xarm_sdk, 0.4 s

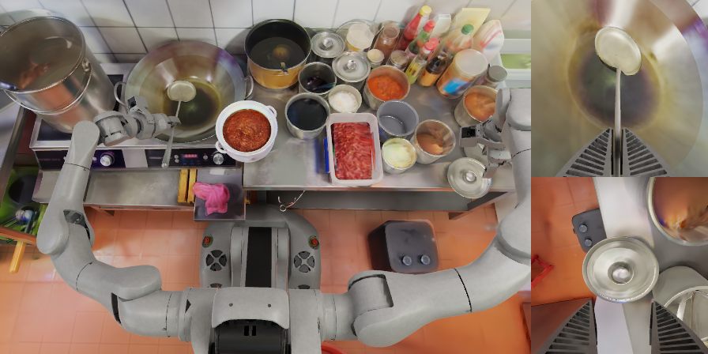R 432 -690 419, -5 -34 -94, 99 -17 1, 68. L 640 311 276, 50 -29 -81, 22 -87 45, 10. Camera 17 -27 1405, 35 1 -94, 2 -100 0
right.set_servo_cartesian([432.3, -690.5, 418.8, 179.3, 19.8, 79.9])
right.set_gripper_position(481)
left.set_servo_cartesian([639.9, 310.9, 275.6, 151.3, -21.8, 25.9])
left.set_gripper_position(69)

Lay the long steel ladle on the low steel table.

right.set_servo_cartesian([432.4, -690.6, 419.0, 179.3, 19.8, 80.0])
right.set_gripper_position(495)
left.set_servo_cartesian([608.6, 336.7, 310.0, 154.1, -34.6, 31.1])
left.set_gripper_position(0)
